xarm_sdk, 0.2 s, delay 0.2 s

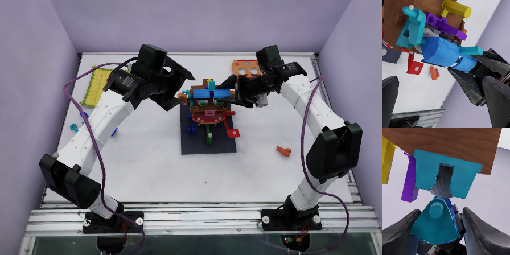R 362 -61 239, 17 70 -69, -97 -1 -25, 38. L 342 62 299, 61 -39 -69, 48 -51 71, 81. Camera -164 54 954, 49 -2 -87, -2 -100 1
right.set_servo_cartesian([362.0, -61.2, 239.4, -160.2, 42.6, -75.5])
right.set_gripper_position(395)
left.set_servo_cartesian([341.6, 62.3, 299.2, 134.3, -6.8, 50.5])
left.set_gripper_position(844)

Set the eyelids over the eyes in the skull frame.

right.set_servo_cartesian([363.6, -61.2, 229.7, -159.8, 42.3, -74.7])
right.set_gripper_position(0)
left.set_gripper_position(850)
